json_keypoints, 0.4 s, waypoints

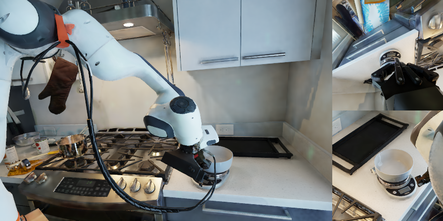R 556 -250 128, 46 18 -87, -3 98 19, 0. Camera 14 -577 523, 74 63 -23, 63 -77 -9
{"arm": {"points": [501.0, -271.2, 232.5, 556.8, -259.5, 126.5, 556.2, -239.8, 130.2]}}

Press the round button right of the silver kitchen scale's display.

{"arm": {"points": [525.3, -304.0, 193.7, 593.2, -289.2, 95.3, 591.4, -269.7, 99.0]}}
